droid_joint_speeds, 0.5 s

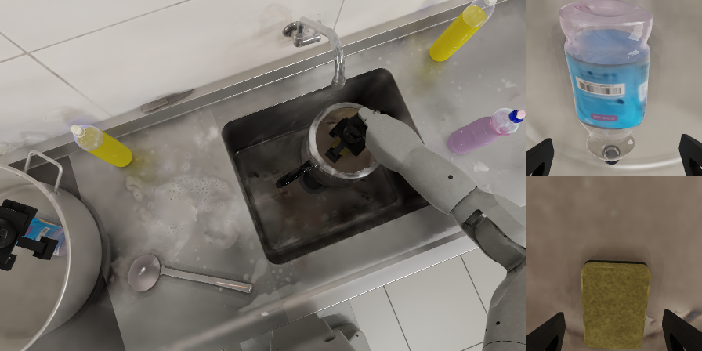R joints -35 -47 57 71 31 7 70, 577 -359 74, -4 2 -100, 89 45 -3, 68. L joints 83 73 -89 -92 -17 -17 85, 576 515 404, 4 22 -97, -79 60 10, 88. Camera 400 1 1197, 15 -6 -99, -34 -94 0

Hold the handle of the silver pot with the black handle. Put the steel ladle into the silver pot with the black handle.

[0.00, -0.04, -0.02, 0.10, -0.02, -0.04, 0.05, 0.24, 0.13, 0.02, 0.08, -0.12, 0.10, 0.05, 0.20, 0.00]
